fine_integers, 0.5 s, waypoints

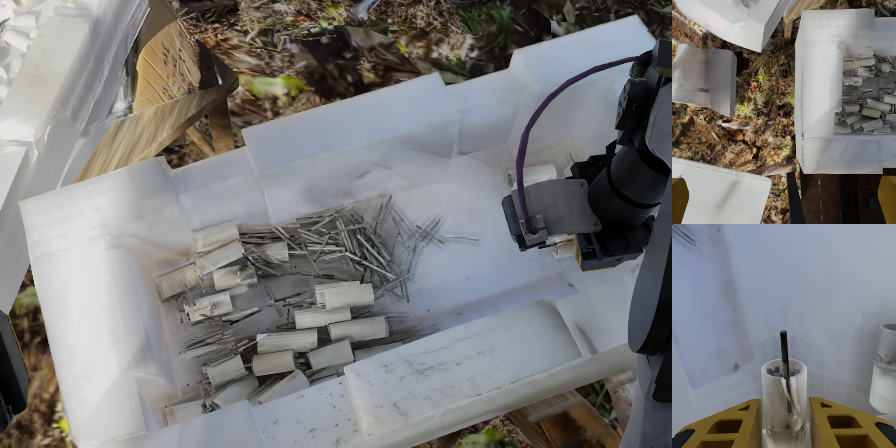R 341 -348 30, 4 15 -99, 99 -15 2, 20. L 279 193 377, 47 -1 -88, 0 -100 2, 93. Camera 67 8 887, 40 -14 -91, -33 -94 0
34092,-34773,2993,-23068,-19954,-1894,1988,27928,19349,37745,30324,141,7548,9300

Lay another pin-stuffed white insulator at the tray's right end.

34167,-34853,2150,-23106,-19976,-1947,1333,27927,19340,37771,30316,145,7562,9300
